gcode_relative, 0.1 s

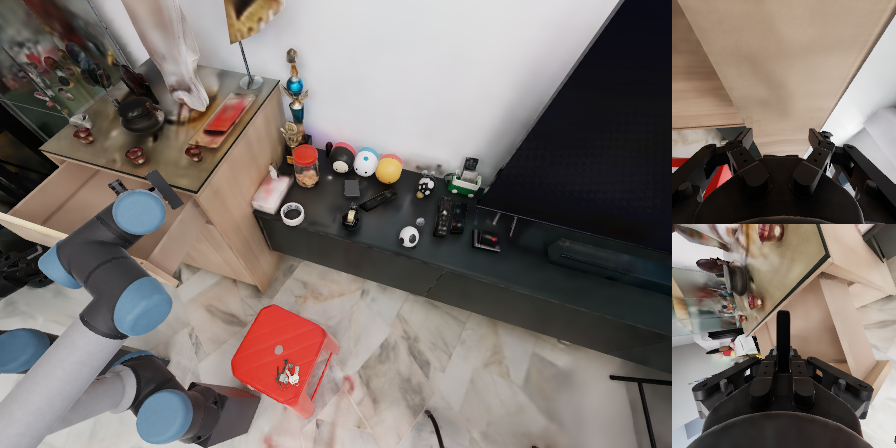R 410 -40 542, 28 74 -61, -28 -54 -79, 14. L 255 266 346, 82 -57 7, -9 0 100, 85. Camera 174 -657 1122, 50 17 -85, 32 -95 0

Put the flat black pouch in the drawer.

T1 G91 G1 X3.5 Y26.5 Z-11.6 A-1.9 B0.2 C2.7 S0.0
